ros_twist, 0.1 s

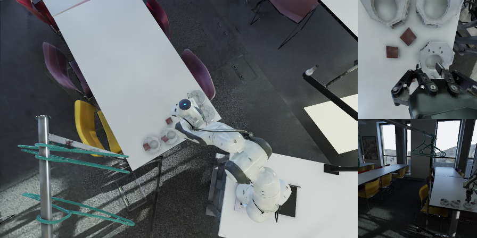R 506 -387 71, -2 0 -100, -66 75 2, 50. Camera 469 -36 1442, 6 -25 -97, -98 -22 0

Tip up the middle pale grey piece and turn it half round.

twist: {linear: {x: -0.003, y: -0.005, z: -0.001}, angular: {x: 0.00, y: 0.00, z: 0.00}}
gripper: {position: 0.051}
